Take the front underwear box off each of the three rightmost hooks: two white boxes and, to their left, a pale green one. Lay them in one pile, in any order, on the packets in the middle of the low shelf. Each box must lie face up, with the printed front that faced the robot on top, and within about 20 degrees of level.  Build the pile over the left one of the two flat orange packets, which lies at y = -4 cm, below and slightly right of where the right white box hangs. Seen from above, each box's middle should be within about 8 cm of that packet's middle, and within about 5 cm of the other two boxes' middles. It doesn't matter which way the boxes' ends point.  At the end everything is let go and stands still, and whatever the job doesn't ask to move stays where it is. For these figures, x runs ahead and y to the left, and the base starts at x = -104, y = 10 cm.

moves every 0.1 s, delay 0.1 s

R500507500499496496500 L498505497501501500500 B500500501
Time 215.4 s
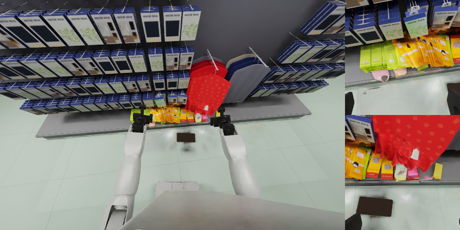C558 R587684361508561579598483503089e581652210 L446681364493559580599514498089e452652212 E500558

R499512500499493492500 L494508495502501501500
R501516500499489487500 L493512491502501501500
R503515501499488485500 L492514490502501501500
R504514501499487485500 L492514491502501501500
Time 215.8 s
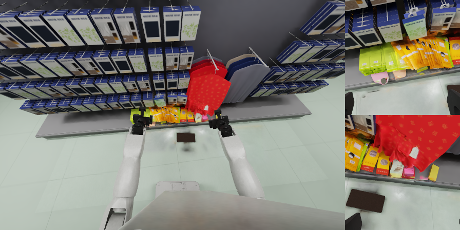C558 R586690360508562578594470514089e588651210 L446683362495557582599515496089e451652209 E500558

R504513502499487485500 L492512492502501501500
R503514502499487485500 L492511492503501501500
R502514502499487485500 L491511492503501500500
R502514502499487485500 L491513491502501500500
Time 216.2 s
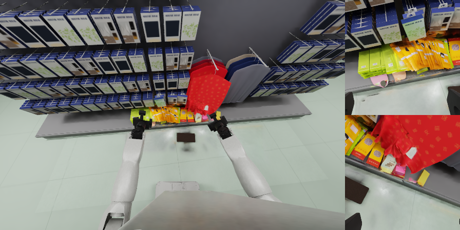C558 R586696361507562578582452531089e600648212 L445688359497553585599515495089e449652205 E500558

R502514502499487485500 L491513491502501501500
R502514503500487485500 L491512492502501501500
R501513503500487486500 L491512492502501501500
R501514503499487486495 L491512492503501501500
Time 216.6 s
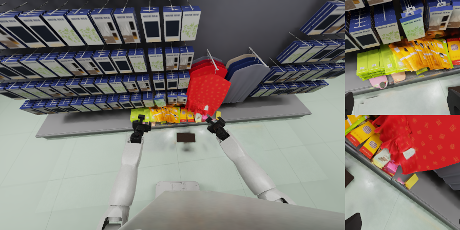C558 R586703361505561579562436545089e609645216 L443693356498551586599515493089e448651201 E500558

R501513503499487485495 L492512492503502501500
R501513504499487485500 L492513492
R501513504499488486500 L490513492502501500500
R501513504500488486500 L491511493503501500500
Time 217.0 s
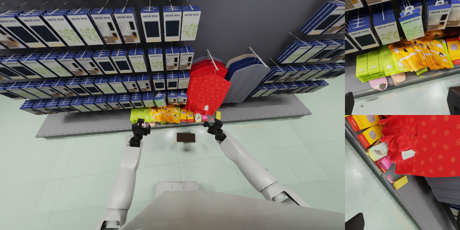C558 R586710362504562579538426556084e615642221 L441698353501548588598516491089e446651198 E500558

R499513504500487486500 L491512492502501501500
R499514503499487485500 L492512491502501501500
R500514504499487485500 L492511492503501500500
R499513505500487486500 L492512492503501500500
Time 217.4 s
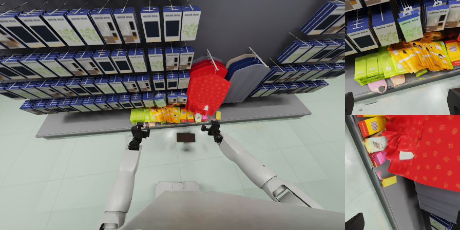C558 R585717362503562579510422561084e619639227 L440703349503545590598516489089e445650196 E500558

R499513504500487486500 L491513492502501501500
R499513504499487486500 L491512492502501501500
R499514504499487486500 L491511493502501501500
R499513505500488486495 L491511492503501500500
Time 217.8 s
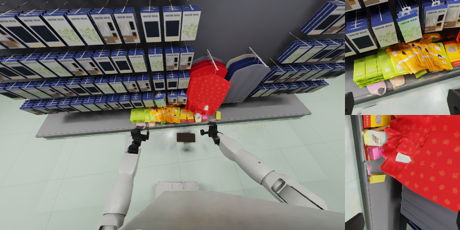C558 R584724363501562579482423561084e620637232 L438708346505542591598516488089e444650194 E500558

R499513504500488486495 L491512492503502500500
R497514503500487486500 L491512492
R497515504500487486500 L491512492502501501500
R497514504500487486500 L492510493503501500500
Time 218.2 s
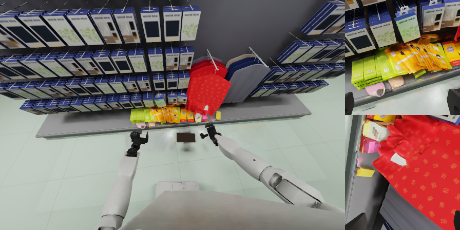C558 R584730363500562579455430555079e620636238 L437713343507538592598516486089e442650193 E500558

R496514505499487486500 L492512492502501500500
R494514504500487486500 L491512492502501501500
R492514505500487487500 L491512493503501501500
R493515503500487487500 L491512493503501500500
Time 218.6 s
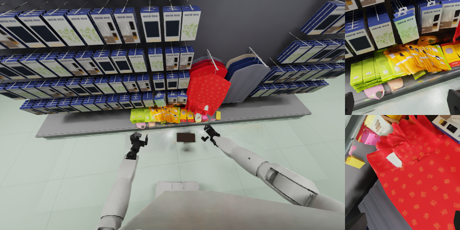C558 R584737364498562578431442544079e619635243 L435718340509535593597517484089e442649192 E500558

R494515504500487486500 L492512492502501500500
R494514504500488486495 L492510493502501500500
R492514504500488487495 L491510494503502500500
R492515504500487487500 L491511493503501500500
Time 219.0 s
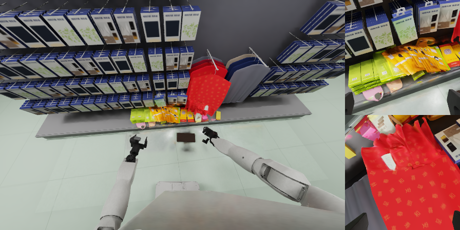C558 R584744364497563578414459530075e615635249 L434723336512532594597516482089e441649192 E500558

R493516503500487486500 L491512493502501501500
R493515503500487486500 L492510494503501500500
R492515504501487487500 L492510495503501500500
R492514504501488488500 L492509496502501500500
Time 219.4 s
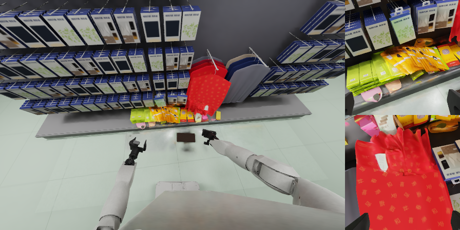C558 R583751364495563577403478512074e609635254 L432728332514529595597517480089e440649192 E500558

R492512503500490490500 L493507497502501501500
R492509502500492492500 L493504499
R493504502501496496500 L494501501
R495504501500497497500 L496500501502500500500
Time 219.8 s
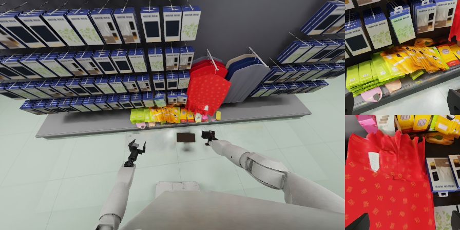C558 R582756364494564577400492499074e603636257 L431732329515527595596517480089e440649193 E500558

R495506500500496497500 L496501501
R495507501500496496500 L495504500502501500500
R493507501500496496500 L495503499
R491506501500497497500 L495502500
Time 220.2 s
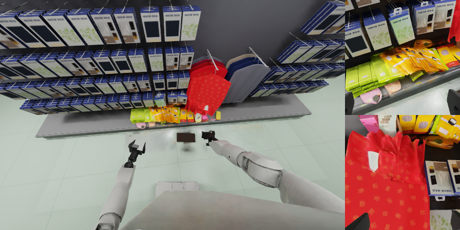C558 R583759364494564576400498494074e599637258 L430733328516525595596517479089e440649194 E500558

R491503501 L495499502
R492500500 L497498503
R494500500 L497497504
R495500500 L497497504
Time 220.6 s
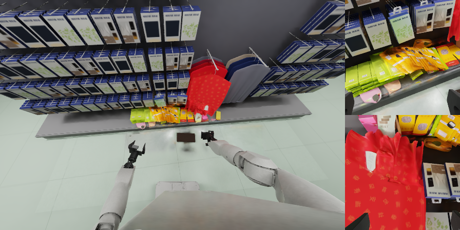C558 R581760365494565576400500492074e596637259 L430734328517525595596517479089e440649195 E500558

R495500500 L497497504
R497499500 L497497503
R498500500 L497498502
R498500500 L498499501
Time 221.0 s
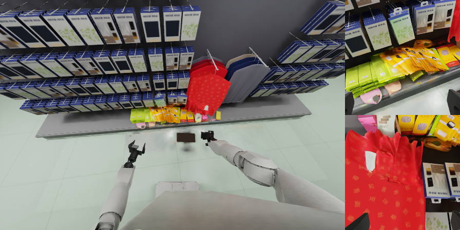C558 R581760365494565576400500492074e596637259 L429734328517525595596517479089e439649195 E500558

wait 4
B505502500
B509504500
B514506500
B517507500
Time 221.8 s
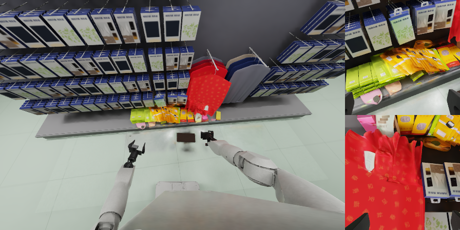C557 R579758365494565576400500492074e593636260 L427732330517525595596517478089e436648197 E500558

B518508500
B518508500
B518508500
B519508500
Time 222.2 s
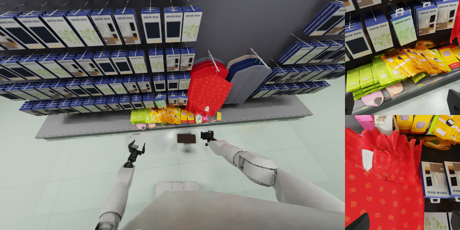C558 R580757365494565576400500492074e595635260 L428731329517525595596517479089e438646196 E500558

B519508500
B519508500
B519509500
B518509500
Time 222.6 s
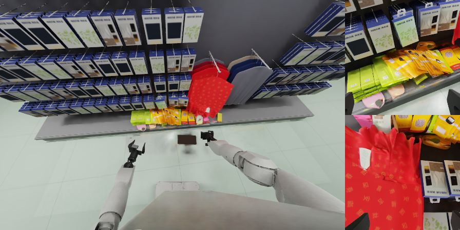C558 R579762364494565576400500492074e594640258 L428736328517525595596517479089e437651195 E500558

B518509500
B518508500
B518508500
B518508500
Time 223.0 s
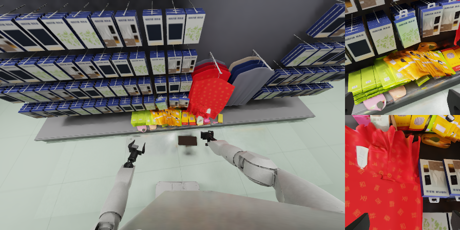C558 R582759365494565576400500492074e597637259 L430733329517525595596517479089e440649196 E500558

B519508500
B519508500
B519508500
B519509500
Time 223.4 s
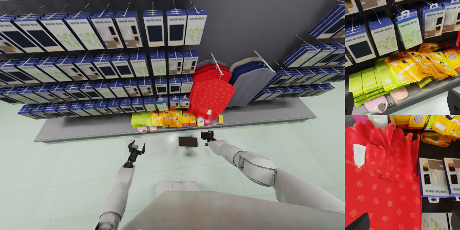C558 R583760363494565576400500492074e597637257 L431734327517525595596517479089e441649194 E500558

B518509500
B518509500
B518508500
B518508500
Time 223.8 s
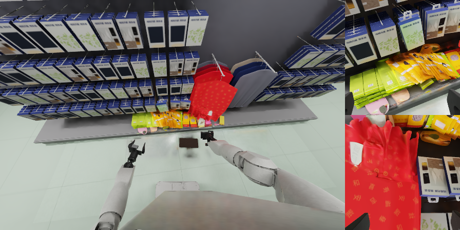C557 R581757365494565576400500492074e595635260 L429731330517525595596517479089e439646197 E500558

B518508500
B519508500
B519508500
B519509500
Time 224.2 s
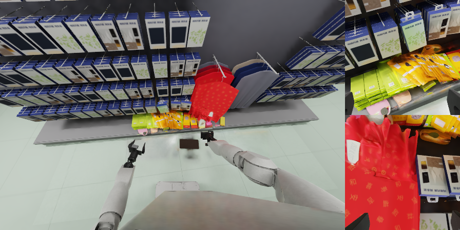C558 R580758364494565576400500492074e594636259 L428732329517525595596517478089e437648196 E500558

B519509500
B518509500
B518508500
B518508500
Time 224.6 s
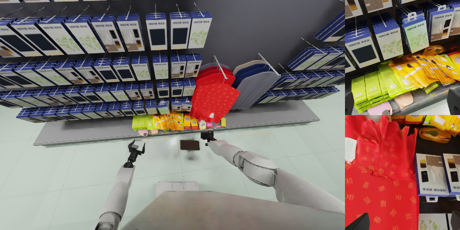C558 R580759364494565576400500492074e594637258 L428733328517525595596517479089e438649195 E500558

B518508500
B518508500
B519508500
B519508500
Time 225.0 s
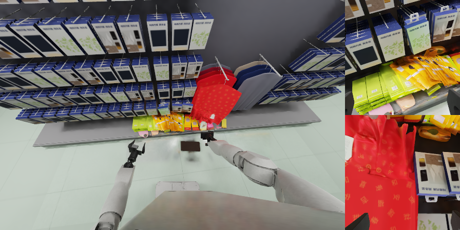C558 R584760363493565576400500491074e600638258 L433734326516525596596517480089e444650193 E500558

B519509500
B519509500
B518509500
B518508500
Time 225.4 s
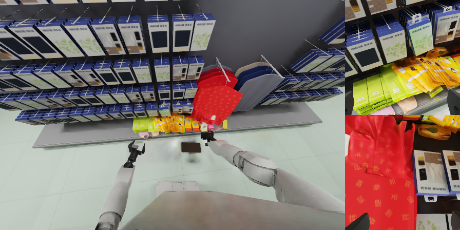C558 R580759365495565576400500493074e593636260 L428733331518525595596517478089e436648197 E500558

B518508500
B518508500
B519508500
B519509500
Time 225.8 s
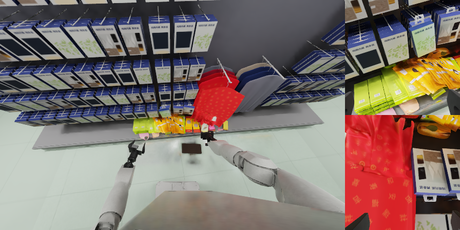C558 R582759362494565576400500492074e596637256 L430733326517525595596517478089e440649193 E500558

B519509500
B518509500
B518508500
B518508500
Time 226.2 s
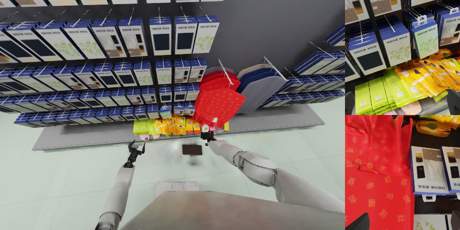C558 R584759365495565576400500493074e597637260 L432733331518525595596517478089e440649198 E500558

B518508500
B519508500
B519508500
B519508500
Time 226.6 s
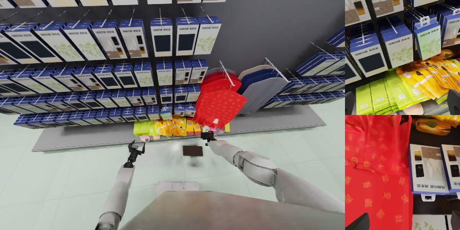C558 R582758363495565576400500493074e595636257 L430732329518525595596517477089e438648196 E500558

B518508500
B518509500
B518509500
B518509500
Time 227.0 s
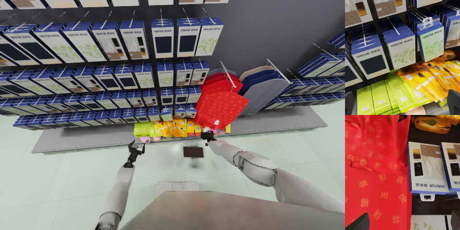C558 R581761365492565576400500490074e597639260 L430735327515525596597517480089e442651194 E500558

B519508500
B519508500
B519508500
B519508500
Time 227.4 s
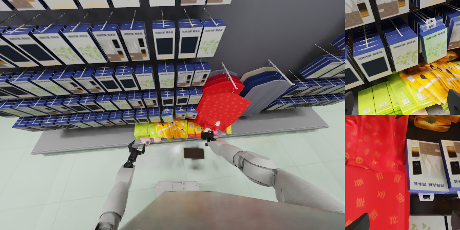C557 R581758365494565576400500492074e595636260 L429732330517525595596517478089e438647197 E500558

B518509500
B518509500
B518509500
B518508500
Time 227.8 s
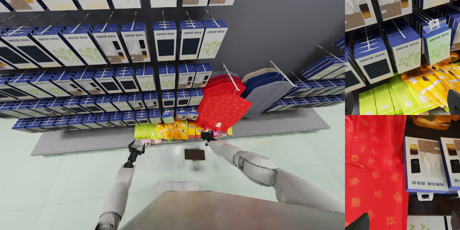C558 R581762363492565576401500490074e598639258 L430736325515525596597517481089e443651192 E500558

B519508500
B519508500
B519508500
B518508500
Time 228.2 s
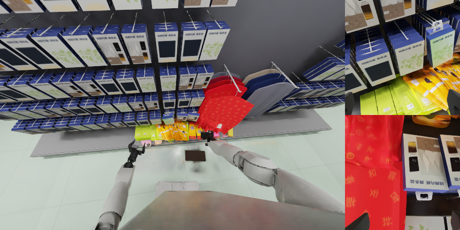C558 R581758362494565576400500493074e595636257 L429732327517525595596517478089e438648194 E500558

B518508500
B518508500
B518509500
B519509500
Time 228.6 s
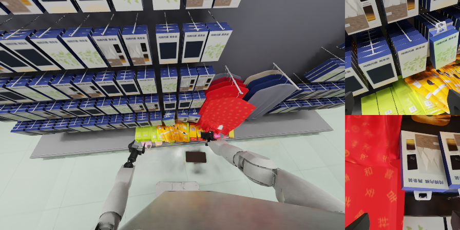C558 R583759365493565576400500491074e598636260 L432733329516525595596517479089e442648196 E500558

B519509500
B519508500
B519508500
B518508500
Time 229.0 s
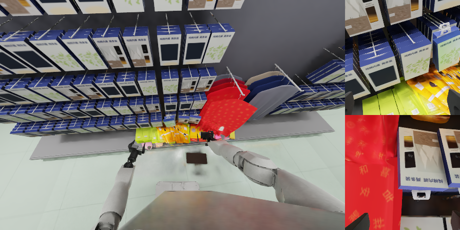C558 R583760365494565576400500492074e598638260 L431734329517525595596517479089e441649196 E500558

B518508500
B518509500
B518509500
B518509500
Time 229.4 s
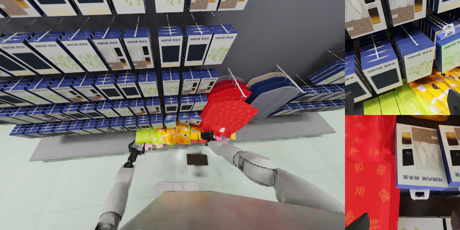C558 R578760365494565576400500492074e593638260 L427734329517525595596517479089e436650196 E500558

B519508500
B519508500
B519508500
B519508500
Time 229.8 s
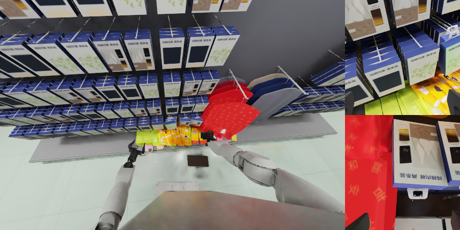C557 R580757364495565576400500493074e593635258 L428731330518525595596517478089e436647196 E500558

B518508500
B518508500
B518508500
B518509500
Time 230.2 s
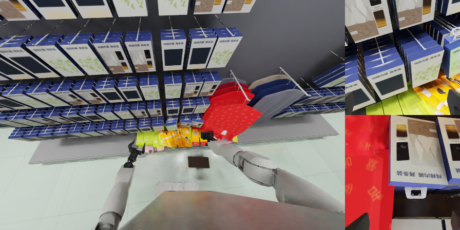C558 R582761363494565576400500492074e597639258 L431735328517525595596517478089e440651195 E500558

B518509500
B519509500
B519508500
B519508500
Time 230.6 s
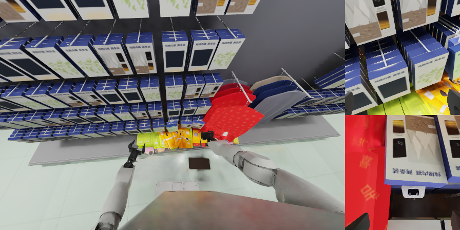C557 R579759372494565576400500492074e594636266 L428733336517525595596517478089e437648203 E500558

B519508500
B518508500
B518509500
B518509500
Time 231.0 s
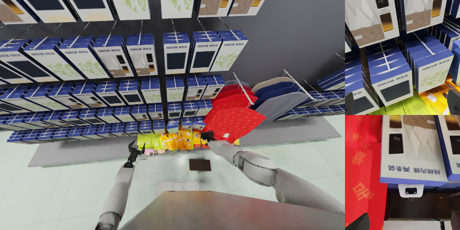C558 R582757361495565576400500493074e595634256 L430731327518525595596517477089e438646194 E500558

B518509500
B519508500
B519508500
B519508500
